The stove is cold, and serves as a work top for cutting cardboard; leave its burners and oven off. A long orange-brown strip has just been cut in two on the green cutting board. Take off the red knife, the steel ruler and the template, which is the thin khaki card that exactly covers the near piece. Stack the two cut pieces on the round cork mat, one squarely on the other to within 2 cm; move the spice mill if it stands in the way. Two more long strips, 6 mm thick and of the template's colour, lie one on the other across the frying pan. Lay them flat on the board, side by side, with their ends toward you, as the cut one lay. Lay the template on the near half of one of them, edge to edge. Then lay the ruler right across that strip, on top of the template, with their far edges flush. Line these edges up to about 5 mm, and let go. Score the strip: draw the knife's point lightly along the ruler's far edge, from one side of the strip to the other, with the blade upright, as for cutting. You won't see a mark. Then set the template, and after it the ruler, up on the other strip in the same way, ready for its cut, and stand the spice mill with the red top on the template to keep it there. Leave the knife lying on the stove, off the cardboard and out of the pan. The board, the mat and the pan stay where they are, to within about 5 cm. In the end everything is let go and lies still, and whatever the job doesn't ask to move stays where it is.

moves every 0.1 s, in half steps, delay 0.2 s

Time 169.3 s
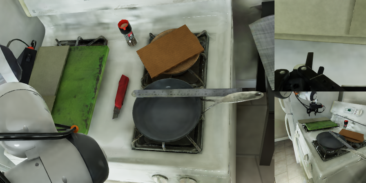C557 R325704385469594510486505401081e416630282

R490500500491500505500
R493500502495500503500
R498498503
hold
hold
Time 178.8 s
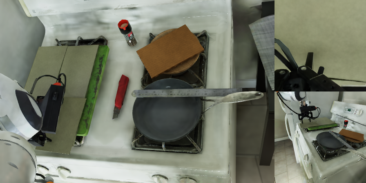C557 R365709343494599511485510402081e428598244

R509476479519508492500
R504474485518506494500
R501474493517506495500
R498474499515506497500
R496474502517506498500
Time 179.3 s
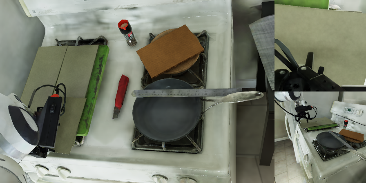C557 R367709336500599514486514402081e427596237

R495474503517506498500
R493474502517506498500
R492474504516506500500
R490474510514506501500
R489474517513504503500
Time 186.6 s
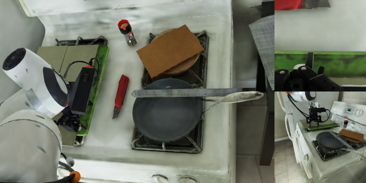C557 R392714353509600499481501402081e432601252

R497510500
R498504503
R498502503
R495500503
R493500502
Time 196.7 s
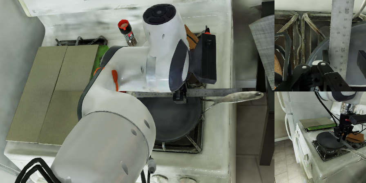C557 R472707359499600501486501401044e447600248

R504508508
R505506507
R503502505
R505498504
R505496504
R505496504
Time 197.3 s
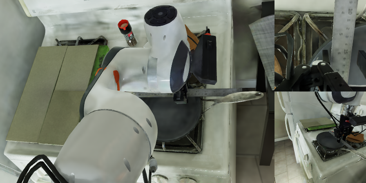C557 R472708359499600501486501401044e448600249

R503498502
hold
hold
hold
hold
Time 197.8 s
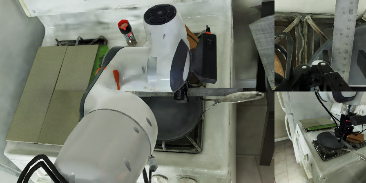C557 R472707360500600501486501401044e448600249

hold
R498500499500500500460
R500500497500500500460
R500500497500500500460
R498500499500500500469
R498500499500500500474
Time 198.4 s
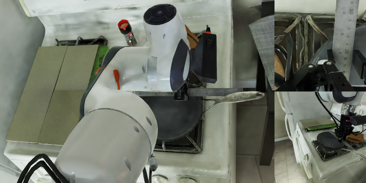C557 R473708360500600501486501401027e448600249

R497500498500500500474
R498500499500500500474
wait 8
R500488497
R500478497
R482462501
R465446503
R438450504
R415460507
R405472507499502502490
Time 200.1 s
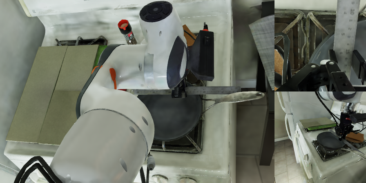C557 R469703361501600502486502401027e446600249

R403482507
R403488507
R405488507
R429488505
R429490505
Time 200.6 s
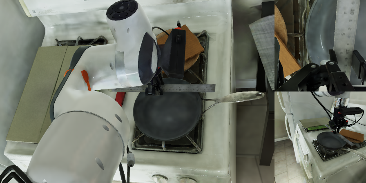C557 R449701364500600502485502401027e442599248

R427490509
R414492512497502500490
R430492511
R428494514
R424496516
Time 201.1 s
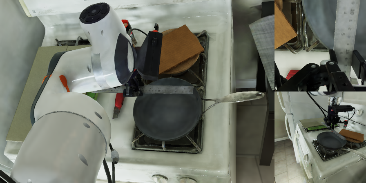C557 R436701365500600502484502401027e440599249

R414496519
R429496515
R426496516
R425496517
R415496520497502500490
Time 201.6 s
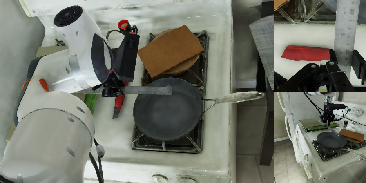C557 R421700367500600502484502401027e438600251

R431496517
R425496517
R422496518
R413496520
R428496517
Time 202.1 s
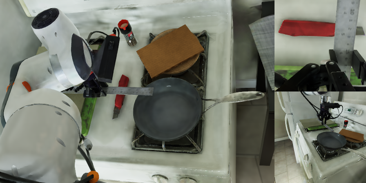C557 R405701369500600502483502402027e435603256

R424496519
R423496521497502500490
R413494523
R428494520
R424496519
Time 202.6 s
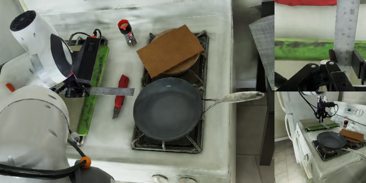C557 R392701371500600502482502402027e432605260

R424496519
R423496521
R428494520
R440500519
R451502517
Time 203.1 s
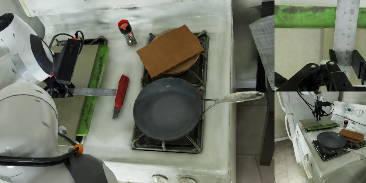C557 R378701373500600502482502402027e428609265

R460504515497502500490
R469504514
R474500510
R477498510
R484496508
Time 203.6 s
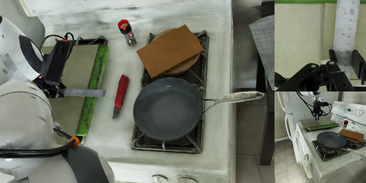C557 R370703375501600502481502402027e425613269

R488500506
R489504504
R492506504
R492502504
R493498505
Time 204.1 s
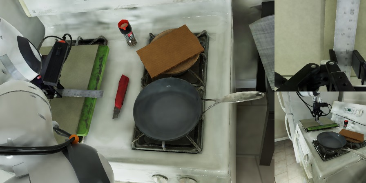C557 R369704376501600502481502402027e424614270

R493494505
R495492506
R495494503
R496496502
hold
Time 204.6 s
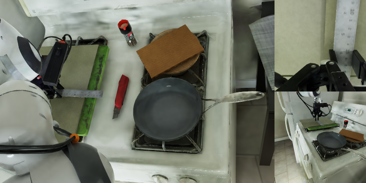C557 R368704376500600502481502402027e424615271

hold
hold
hold
hold
hold
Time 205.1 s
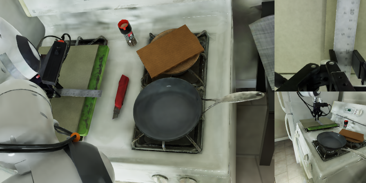C557 R368704376500600501481501402027e424615272

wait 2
R500502500
R499504502
R496510505
R493516509
R490520513
R488520516
R486518514
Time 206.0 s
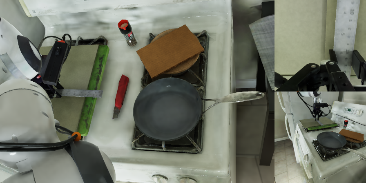C557 R368706377501600500481500402027e424616273

R486516514
R486516512
R489514511
R490514510
R491512508
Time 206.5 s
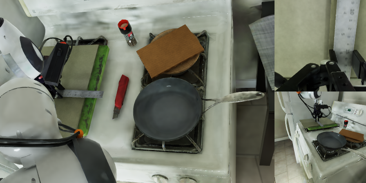C557 R367709378501600500481500402027e424618275

R491510508
R490506510
R491504511507500501490
R491502511507500501490
R491502511506500502490
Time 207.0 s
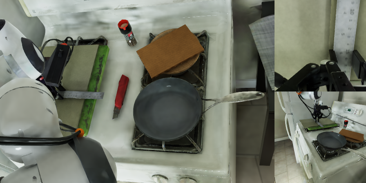C557 R367710378501600499481499402027e423619275

R491502508
R494504508
R498504503
R502504501
R503504500
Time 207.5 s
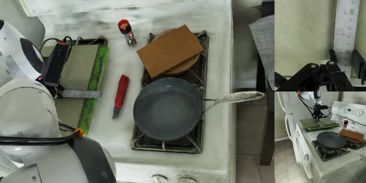C557 R365710379500600502482501402027e423619275

R504502498
R502500497
R502498497
R502498497
R502498497
R502498497
R501498496
R501498496500500500516
R501498496498500499516
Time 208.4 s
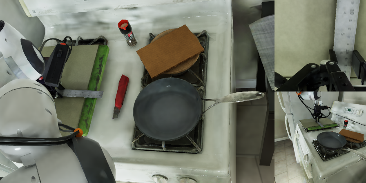C557 R366711379500600502481502402027e423619275

R501498496498500499516
R500498497500500500509
hold
hold
hold
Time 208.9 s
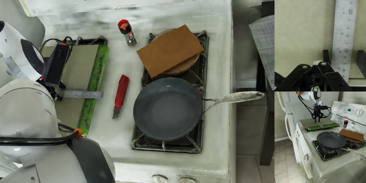C557 R366711379501600502481502402043e423619275

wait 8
R500496500
R500494500
R500480500
R500466500
R503452500498502499500
R508440499497504498500
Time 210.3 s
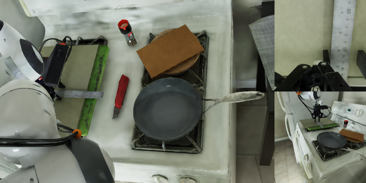C557 R366709379500600503481503402043e423618274

R523450500494516498500
R534462502492526497500
R550480504491538495500
R562492506488544496500
R569496506488550496500
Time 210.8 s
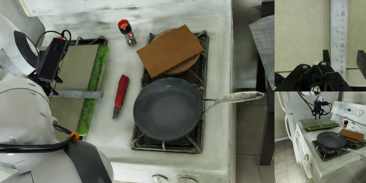C557 R371701379501600501467502405043e424616273

R569496506488552496500
R569496506488552496505
R568496505488552496505
R566496506488552496505
R566496506488552496500
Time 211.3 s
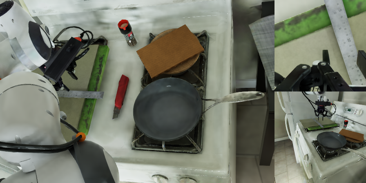C557 R383701381503600496441499419048e426616273

R565496505488552496500
R563498507488552496500
R562500508485552496500
R564500510485552496500
R563502511487552497500
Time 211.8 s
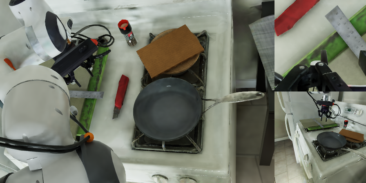C557 R396700381503599490417497444048e428616274

R563506514487554497500
R563506514487554497500
R563506514487552497500
R558510513487552497500
R551514512487550497500
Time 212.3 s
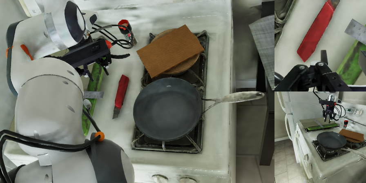C557 R410700383500599484402497479048e431618276

R534514512490536497500
R521524512490530497500
R510528510490526497500
R507530508491524498500
R507530508491520498500
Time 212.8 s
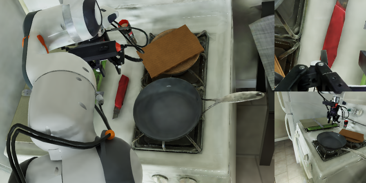C557 R416703384498598481400498502048e433621279

R507524508493516499500
R505522509493512499500
R503522510493512499500
R501524511494512501500
R500522510494510501500
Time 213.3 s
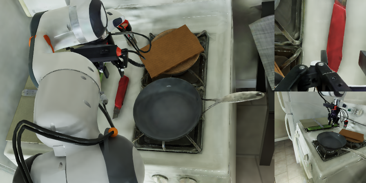C557 R417706384497598479401499511048e434623280

R501516508494506501500
R501512508
R501508508
R499506507
R501506506
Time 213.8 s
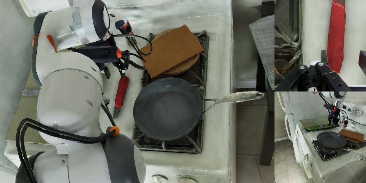C557 R417708385496598479401499515048e434624282

R501506506
R500504503
hold
hold
R500496500
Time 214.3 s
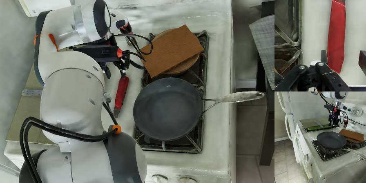C557 R417709386496597477401499515048e434626283

R498496499
hold
hold
hold
R498506496
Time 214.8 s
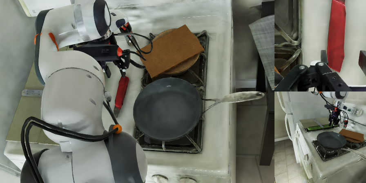C557 R417709386496597477401499516048e434627284

R499514494
R498532493
R496548489
R495558491
R495560493
R495550496
R495542496
R496534499506502499500
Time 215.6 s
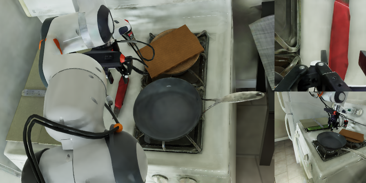C557 R417718384496597474401500516048e434628284

R496528499506502499500
R497524500
R496522502
R496524502
R496522502
